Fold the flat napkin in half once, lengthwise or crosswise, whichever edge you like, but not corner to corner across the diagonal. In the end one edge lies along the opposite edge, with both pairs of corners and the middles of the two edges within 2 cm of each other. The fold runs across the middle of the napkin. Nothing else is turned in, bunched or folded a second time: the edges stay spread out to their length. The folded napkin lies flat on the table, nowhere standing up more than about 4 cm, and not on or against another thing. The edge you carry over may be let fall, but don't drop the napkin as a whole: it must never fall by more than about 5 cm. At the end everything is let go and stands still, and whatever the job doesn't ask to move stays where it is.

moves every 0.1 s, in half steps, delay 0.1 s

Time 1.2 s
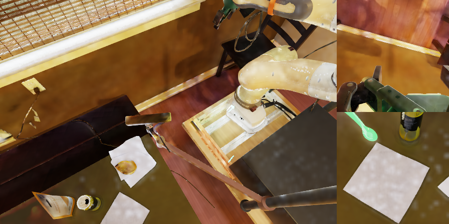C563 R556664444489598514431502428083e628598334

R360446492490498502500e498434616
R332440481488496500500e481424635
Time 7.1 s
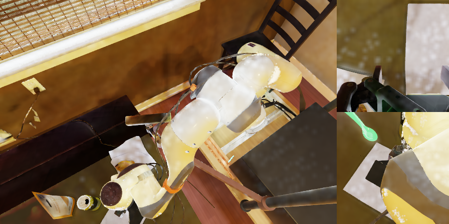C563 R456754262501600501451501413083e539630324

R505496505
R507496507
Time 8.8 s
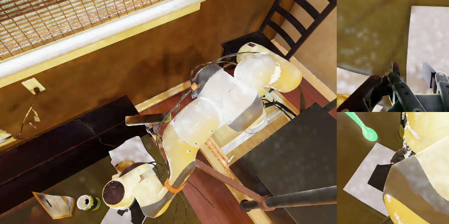C563 R457754263500600501453501412036e540629324

R498532486
R497532484
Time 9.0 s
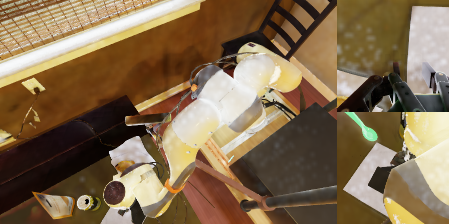C563 R458756263500600501453501412036e540630324

R495532485
R493532485
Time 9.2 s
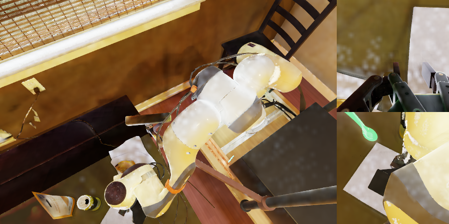C563 R458757263500600501453501412036e540630324

R491530485
R489530484
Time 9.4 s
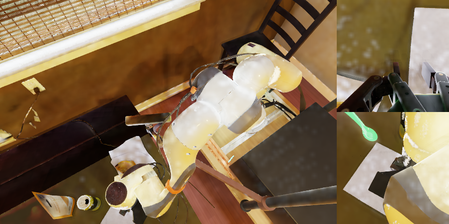C563 R459759263500600501453501412036e540631323

R489532484
R489530482
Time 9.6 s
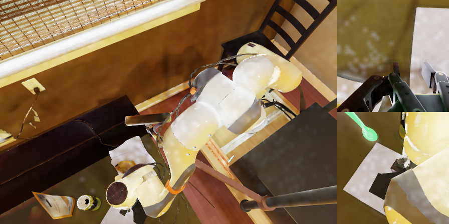C563 R459760263500600501453501412036e540632323

R489532482
R489532482
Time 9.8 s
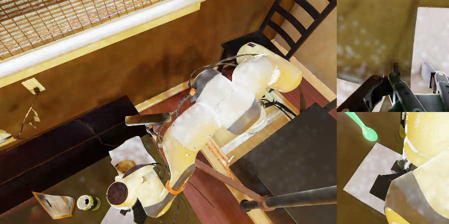C563 R459761264500600501453501412036e539632323

R488532480
R488532480
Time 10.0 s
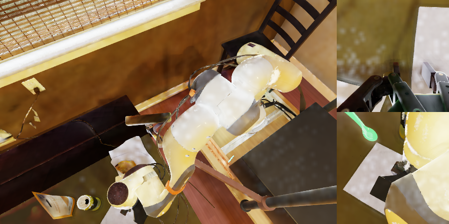C563 R459762264500600501453501412036e539633323

R500500500500500500500
hold
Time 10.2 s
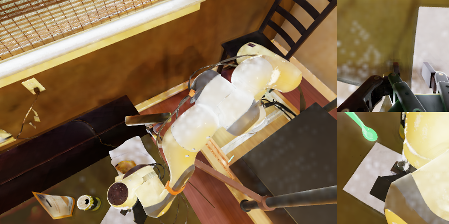C563 R458762263500600501453501412036e539633323

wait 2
R500500500500500500464
R500500500500500500464
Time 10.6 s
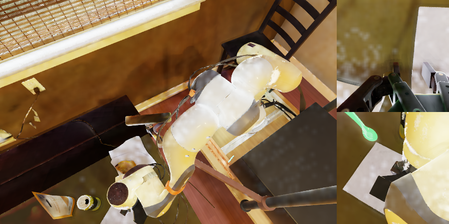C563 R458762263500600501453501412036e539633323

R500500500500500500464
R502504502500500500478
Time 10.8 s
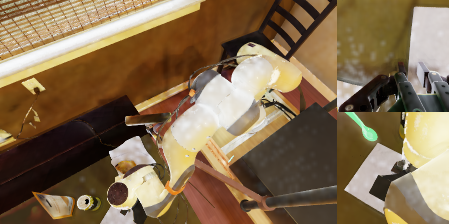C563 R458762263499600501453501412009e539633323

R503504504502500500491
R502504502500500500491
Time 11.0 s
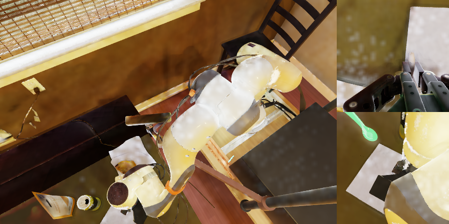C563 R458762263499600501453501412009e539633323

R502504502502500500491
R502504502
R502504502
R502504502
R502504502
R502504502
R502504502
R502502502
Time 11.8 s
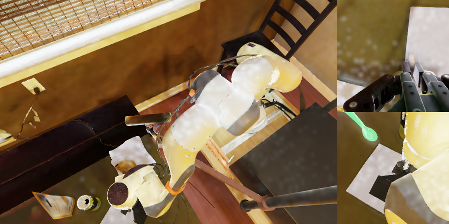C563 R458762263499600501453501412009e539633323

R502502502
R502502502
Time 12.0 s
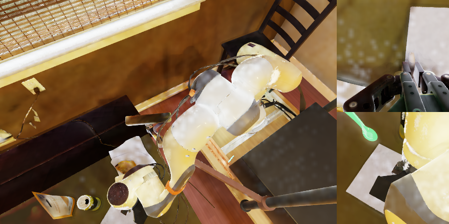C563 R458762263499600501454501411009e539633323

R502502502
R502502502
R502502502
R503486504500504498491
R505468505497506496491
R508434509497506496491
R508400511497506496491
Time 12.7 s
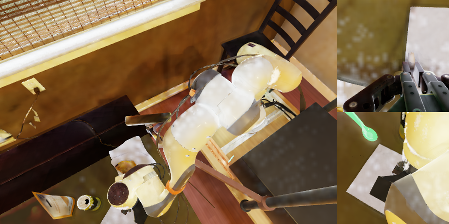C563 R459761264500600502453501412009e540631323

R503370504497504496491
R497356496
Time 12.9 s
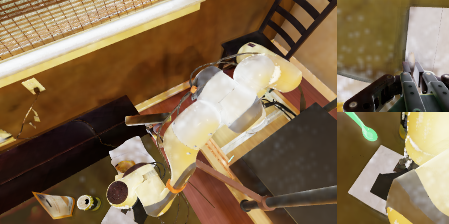C563 R459754264500600501453501412009e541627325

R481382473496504501491
R467416451496504503491
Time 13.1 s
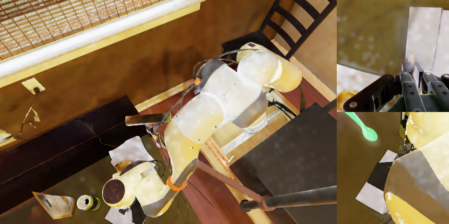C563 R459744263501600500453501412009e542623326

R465454451
R459498440497502505491
